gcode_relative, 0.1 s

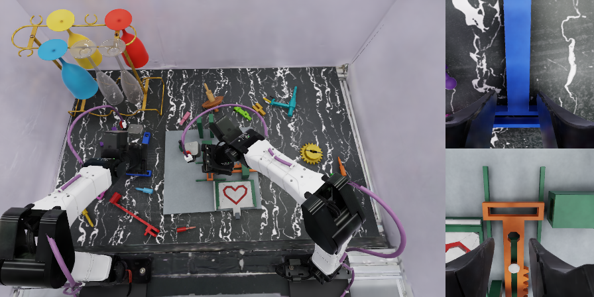R 312 3 68, -2 53 -85, 100 3 0, 38. L 343 277 19, 49 -5 -87, -10 -99 0, 44. Camera 73 -3 839, 37 -2 -93, -2 -100 1

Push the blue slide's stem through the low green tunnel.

T1 G91 G1 X0.0 Y0.0 Z0.0 A0.0 B0.0 C0.0 S39.1
T2 G91 G1 X0.7 Y1.0 Z1.0 A0.1 B-0.4 C0.0 S43.9
